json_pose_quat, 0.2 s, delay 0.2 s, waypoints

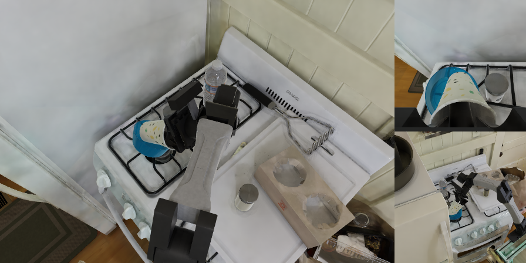R 402 262 108, -13 82 -56, 97 -2 -26, 44. Camera 148 9 815, 38 27 -88, 58 -82 1
{"arm": {"position": [0.402, 0.262, 0.108], "rotation": [0.399, -0.673, -0.574, -0.244], "gripper": 0.044}}

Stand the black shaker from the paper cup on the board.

{"arm": {"position": [0.401, 0.261, 0.108], "rotation": [0.401, -0.671, -0.575, -0.243], "gripper": 0.000}}
